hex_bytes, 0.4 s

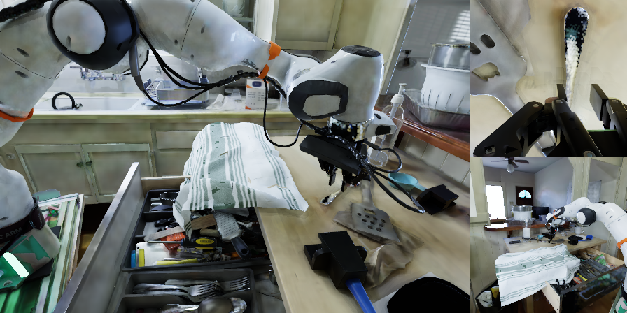R 294 340 524, 18 97 18, -65 -2 76, 32. Camera 370, 2 45 89, 100 -4 0

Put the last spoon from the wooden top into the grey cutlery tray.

8267F3888800800800A27
